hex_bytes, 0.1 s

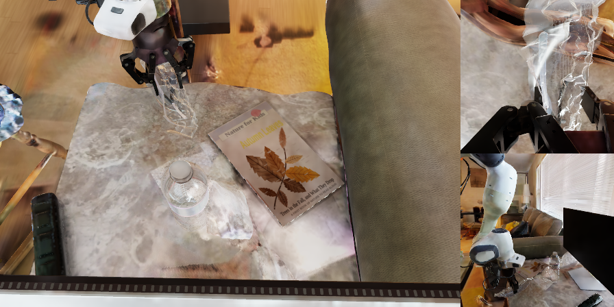R -125 536 437, 7 99 -13, 93 -2 36, 47. Camera 575, 0 89 46, 100 0 0

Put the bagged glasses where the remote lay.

8017FD806800800800ED9
